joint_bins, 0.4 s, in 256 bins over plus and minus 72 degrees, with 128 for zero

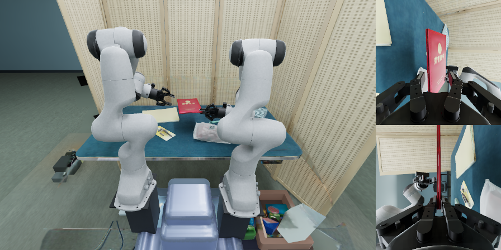R joints -7 24 -2 -136 91 90 -115, 479 -73 168, 18 98 -1, -1 0 -100, 9. L joints 9 12 2 -129 -75 108 4, 542 144 217, 18 -90 -41, 7 -40 91, 50. Camera -593 -40 728, 85 5 -53, 6 -100 0

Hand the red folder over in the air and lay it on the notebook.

128 128 128 128 128 128 128 0 132 142 128 131 117 113 143 150
